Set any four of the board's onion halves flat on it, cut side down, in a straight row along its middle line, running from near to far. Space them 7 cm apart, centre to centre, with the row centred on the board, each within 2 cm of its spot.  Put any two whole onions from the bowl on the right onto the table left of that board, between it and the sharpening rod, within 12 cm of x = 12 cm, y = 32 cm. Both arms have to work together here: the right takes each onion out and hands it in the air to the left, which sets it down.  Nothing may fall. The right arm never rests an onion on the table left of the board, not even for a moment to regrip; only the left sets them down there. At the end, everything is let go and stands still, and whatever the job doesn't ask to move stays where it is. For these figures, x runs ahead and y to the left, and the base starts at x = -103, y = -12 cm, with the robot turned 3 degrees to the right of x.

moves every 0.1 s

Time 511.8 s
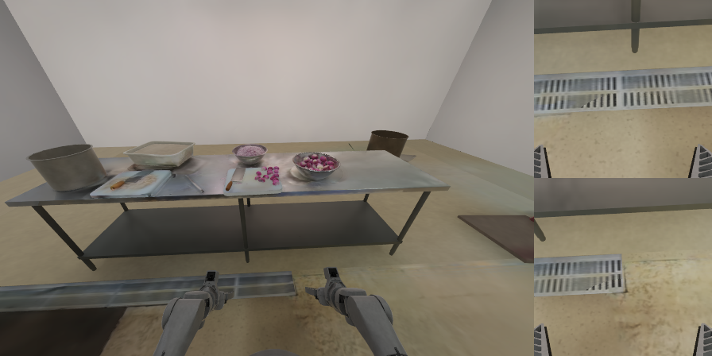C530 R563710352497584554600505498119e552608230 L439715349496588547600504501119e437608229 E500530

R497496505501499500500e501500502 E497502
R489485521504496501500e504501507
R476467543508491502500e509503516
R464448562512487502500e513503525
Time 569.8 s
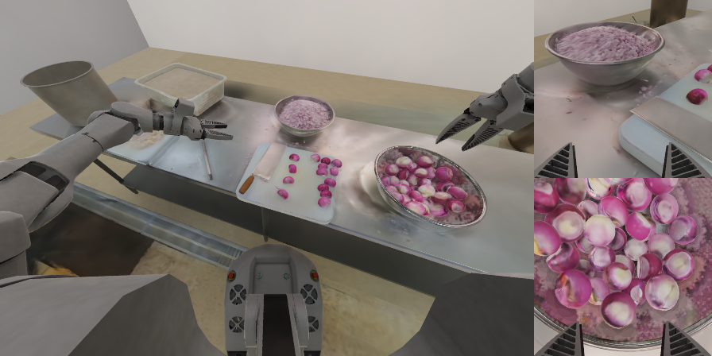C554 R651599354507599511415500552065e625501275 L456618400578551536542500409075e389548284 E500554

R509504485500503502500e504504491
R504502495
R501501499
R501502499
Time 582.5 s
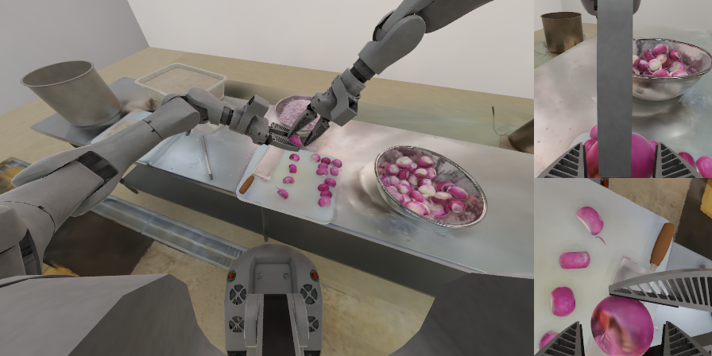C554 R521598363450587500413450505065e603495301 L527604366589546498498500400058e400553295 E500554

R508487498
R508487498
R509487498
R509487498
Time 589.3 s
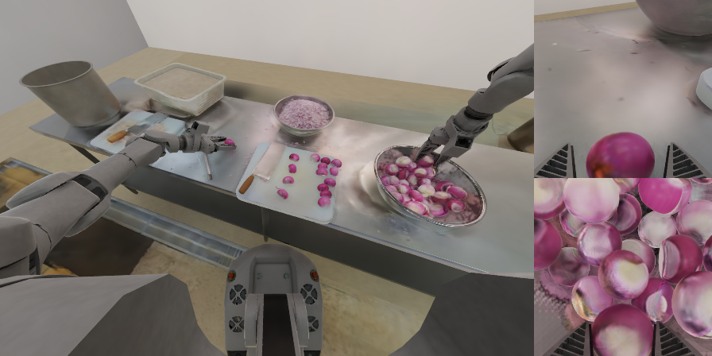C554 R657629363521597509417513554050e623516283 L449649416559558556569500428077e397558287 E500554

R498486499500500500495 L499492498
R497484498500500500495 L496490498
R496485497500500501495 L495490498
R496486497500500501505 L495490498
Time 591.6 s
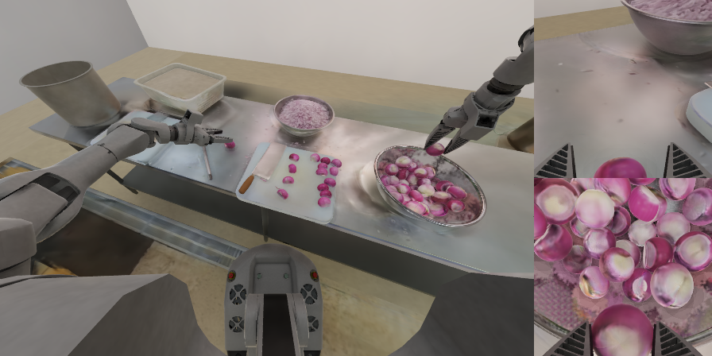C554 R645611365515598511414507550050e624509281 L447636414559558556569499428077e390553282 E500554

R305494563506475527500e478486536
R363495539503482518500e483491526
R338493512500479521500e477493530
R381495504500485516500e484495521
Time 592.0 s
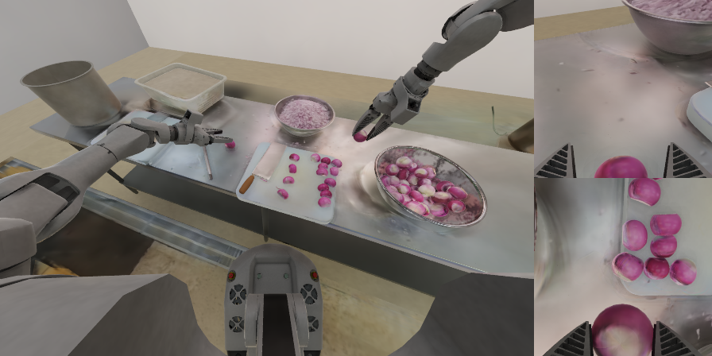C554 R586607378482597515406479527050e617506291 L446636414559558556569499428077e390553282 E500554

R342489481497481521500e476495527
R392492484497487514500e482498520
R380488466494485516500e478499523
R396487464494488515500e481500519
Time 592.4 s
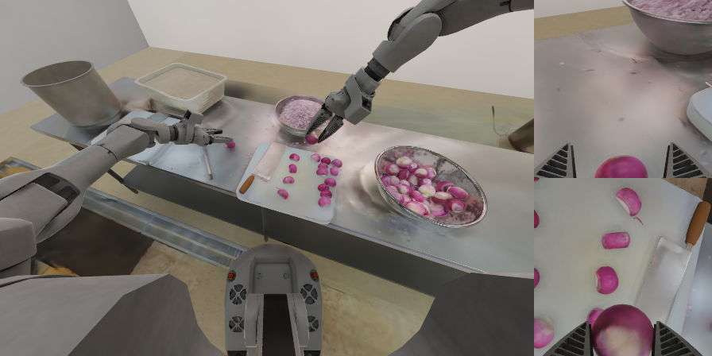C554 R536602369457590504410457509050e609504299 L446636414559558556569499428077e390553282 E500554

R440493476497492508500e489500510
R488500496
R497500503
R498500503
R498500503
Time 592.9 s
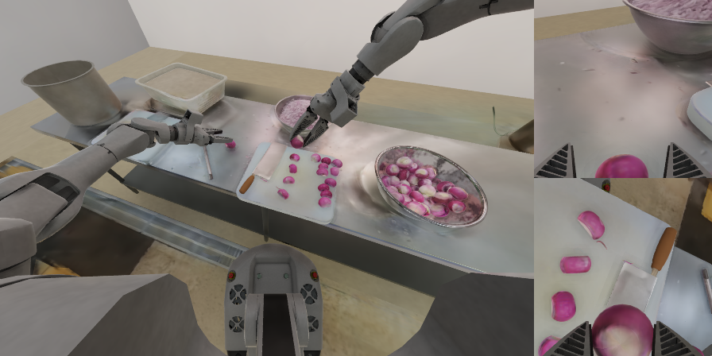C554 R521600362450587498413451505050e607504302 L446636414559558556569499428077e390553282 E500554

R499499503
hold
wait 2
L526488493501506498500e501498502
L587458470502523494500e503494509
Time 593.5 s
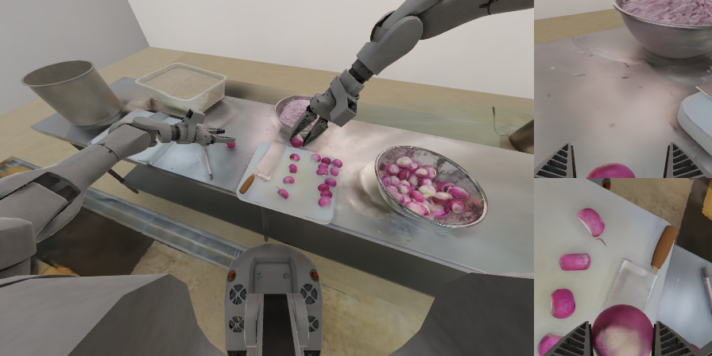C554 R521600363451587498413451505050e607504302 L456632411565556551563498422077e390552283 E500554

L643425432504541491500e506489516
L595444452504528494500e504492512
L586444433504530495500e505490513
L594441400503539496500e506487515
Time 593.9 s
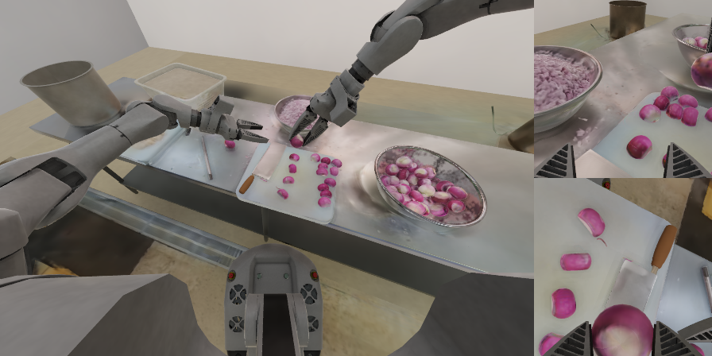C554 R521600363450587498413451505050e607504302 L501608381587548515518497402077e392549288 E500554

L571448414504533497500e505489513
L526476464502514499500e503494506
L505495492501503500500
L501501498
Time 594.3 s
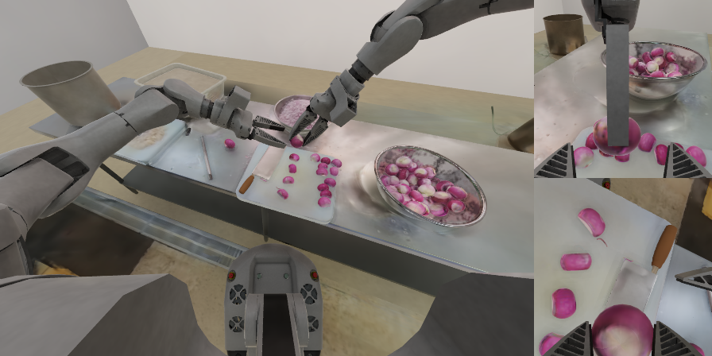C554 R521600363450587499413451505050e607504302 L514598366589546498498500400077e393546290 E500554

L500502498
L500502499
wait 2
L513507501e507505506
L538516503e520513516
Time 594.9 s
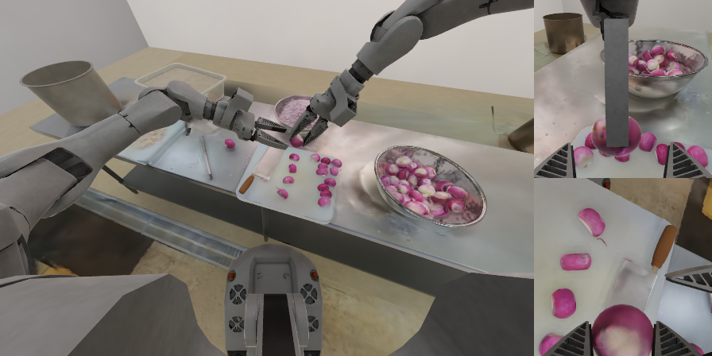C554 R521600363450587499413451505050e607504302 L516599366589546499498500400077e394547291 E500554

L545516502e524514519
L527505500e515508511
L508499501
L501499502
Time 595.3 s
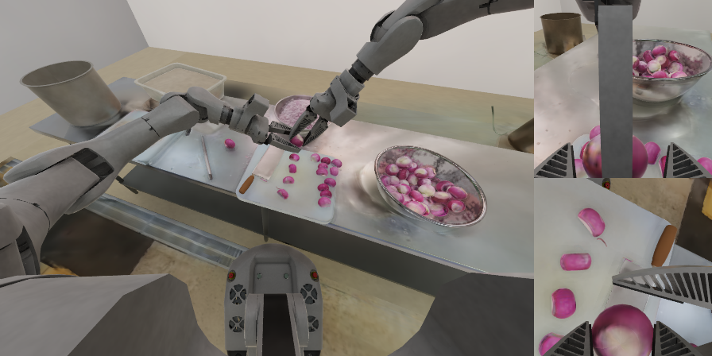C554 R521600363450587499413451505050e607504302 L527603366589546498498500400077e399551295 E500554

L500499502
L500499502
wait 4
L500500500500500500495
L500500500500500500495
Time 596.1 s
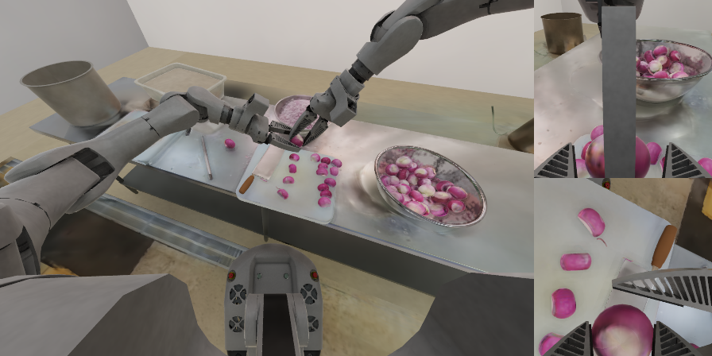C554 R521600363450587499413451505050e607504302 L527603367589546498498500400074e399551295 E500554

L500500500500500500490
L500500500500500500490
L500500500500500500490
L500500500500500500490
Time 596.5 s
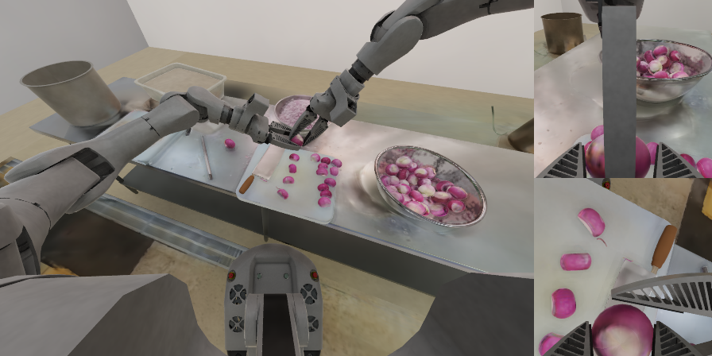C554 R521600363450587498413451505050e607504302 L527603367589546498498500400057e400551295 E500554

L500500500500500500490
L500500499499501500490
L500500499499501500490
L500500499500500500495
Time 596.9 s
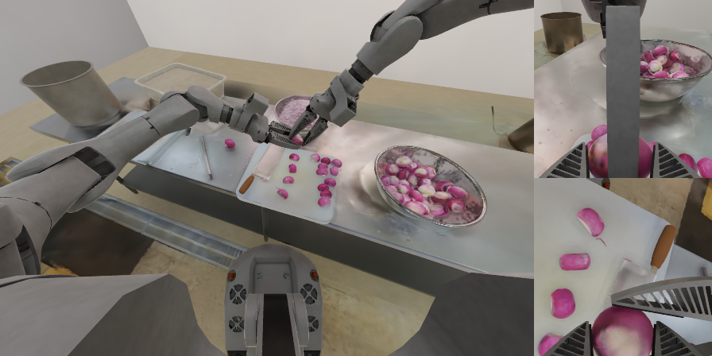C554 R520599363450587499413450505050e607504302 L527603367589546498498500400054e400551296 E500554

L500500498500500500495
L500500498500500500495
L500500499500500500505
hold
hold
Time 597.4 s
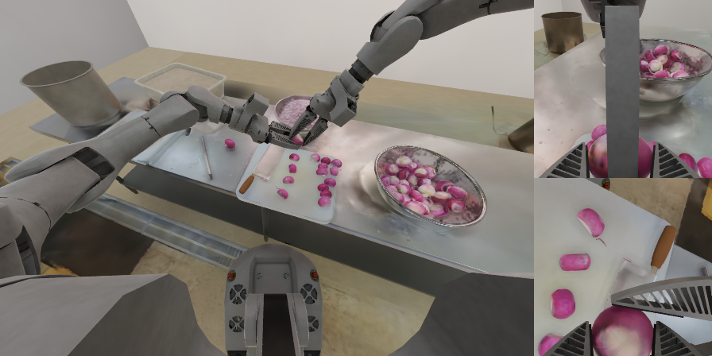C554 R521599363450587498413450504050e607504302 L527603367589546498498500400054e400551295 E500554

R500500500500500500517
R501499500500500500517
R503494500500500500511
R506489500
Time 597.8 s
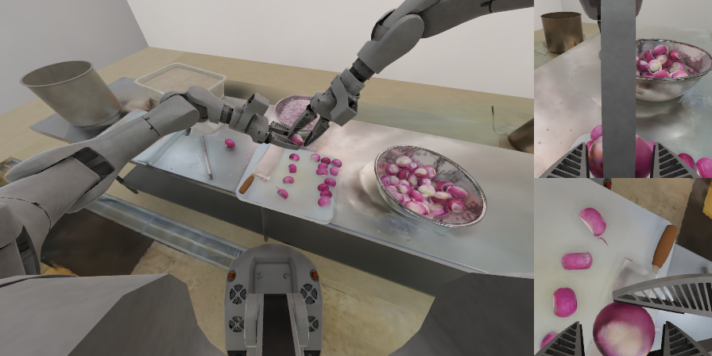C554 R521598363451587499413451504065e607504301 L527603367589546498498500400054e400551295 E500554

R507485499
R508485499
R509486499
R508487498
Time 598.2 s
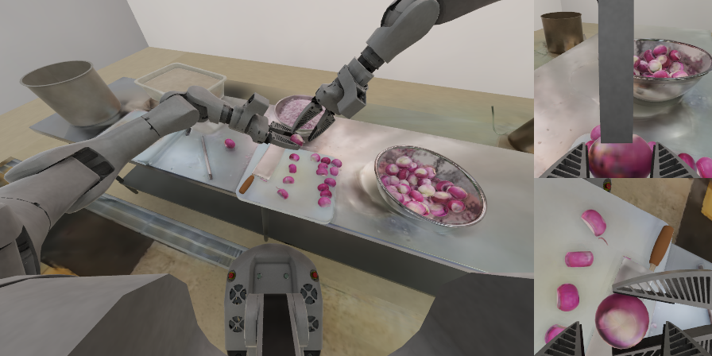C554 R524593363451587499413451504065e607502300 L527603367589546498498500400054e400551295 E500554

R507489498
R504494498
R502498498
R501500498
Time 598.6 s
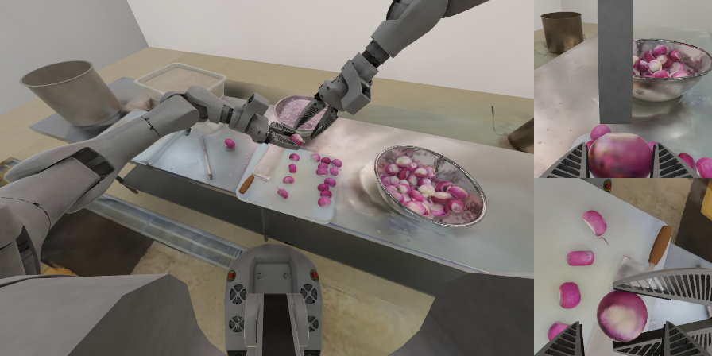C554 R525591364451587499413451504065e608501300 L527603367589546498498500400054e400551295 E500554

R501500498
R501500497
R500500498
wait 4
L494505506499497500500e498502497
